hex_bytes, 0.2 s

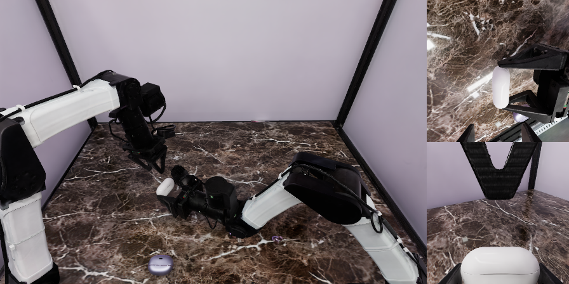R -139 556 448, -87 8 48, 48 0 88, 69. L -168 480 463, 21 97 -11, 85 -24 -46, 45. Camera 651, -1 64 77, 100 1 0

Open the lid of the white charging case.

800801802800800800570800800800800800800896
